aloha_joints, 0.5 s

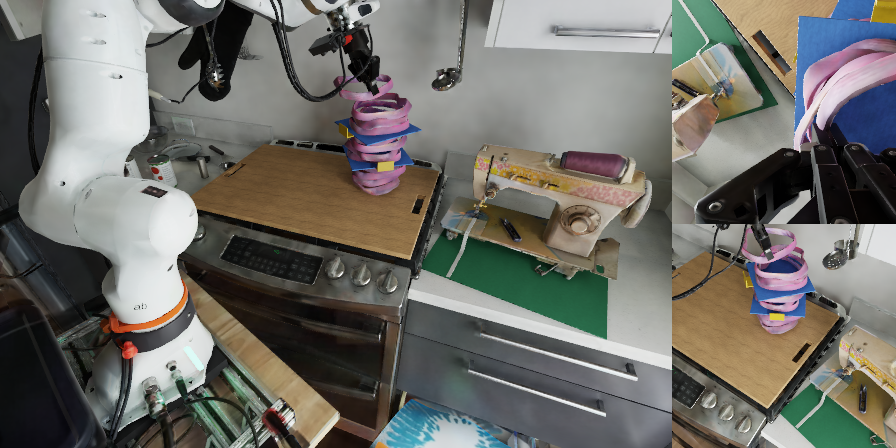R joints 27 21 -17 -83 -17 112 34, 712 78 384, 23 -35 -91, 33 91 -27, 6. Camera -78 -518 646, 59 56 -59, 68 -73 -2
[0.477, 0.372, -0.304, -1.446, -0.303, 1.959, 0.588, 0.06]

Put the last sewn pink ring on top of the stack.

[0.442, 0.434, -0.319, -1.349, -0.287, 1.924, 0.580, 0.00]
